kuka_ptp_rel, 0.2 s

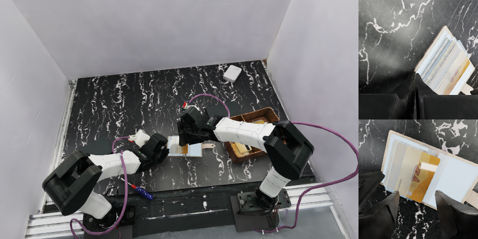R joints 45 94 58 -20 3 34, 268 -28 66, 43 34 -84, 23 -94 -26, 52. L joints -48 88 33 1 -20 -83, 252 67 18, 63 -19 -76, 49 -67 57, 0. Camera -143 26 891, 54 -4 -84, -10 -99 -2

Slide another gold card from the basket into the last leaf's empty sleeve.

R: PTP_REL {A1 1.04, A2 -0.17, A3 -1.02, A4 0.91, A5 3.07, A6 6.85}
R: GRIP(51.6)
L: PTP_REL {A1 0.25, A2 -0.06, A3 -0.17, A4 0.27, A5 0.14, A6 -0.14}
